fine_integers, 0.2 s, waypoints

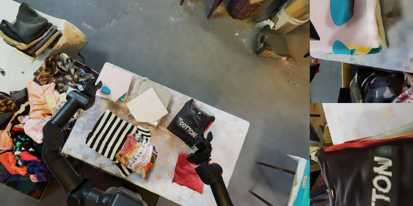R 582 -309 193, 65 -14 -75, 30 95 8, 41. L 606 536 108, 56 21 -80, -6 98 21, 35. Camera 464 17 1389, 13 5 -99, 40 -92 0
58167,-30856,19266,4110,23829,-399,4106,60597,53556,10783,39,25285,2935,3542

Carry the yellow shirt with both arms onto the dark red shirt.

56698,-24954,18266,4481,23777,-709,4210,60475,51324,13783,-6,25147,2958,4510
